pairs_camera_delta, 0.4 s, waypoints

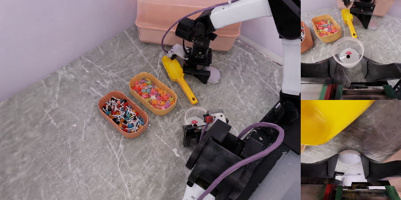R 212 -108 971, -1 58 82, 17 -81 57, 83. L 157 86 822, -20 -68 70, 98 -17 12, 82. Camera 742, 0 -58 -81

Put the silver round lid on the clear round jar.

R: position x=-4 y=-23 z=-51 rotation rx=+0.0 ry=+0.4 rz=+0.6 grip=-15 | L: rotation rx=+0.1 ry=+0.0 rz=+0.0 grip=-9
